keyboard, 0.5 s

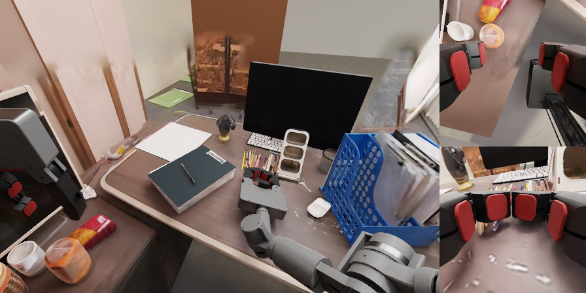R 189 705 737, 15 24 96, 96 19 -20, 1. L -437 456 331, -1 100 2, 100 1 -3, 106. Base. Camera 733, 0 60 80, 100 1 0

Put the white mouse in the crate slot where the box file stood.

R> a11 r18 s6 i1 x1 L> r2 s1
